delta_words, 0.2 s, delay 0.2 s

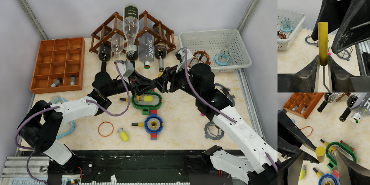R 55 674 437, -69 25 68, 71 37 59, 57. L 31 704 430, 97 -14 19, 16 -18 -97, 14. Camera 957, -3 87 48, 100 4 0

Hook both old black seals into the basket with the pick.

R down 1 away 1 tipright 1 close 42 L right 0 close 14
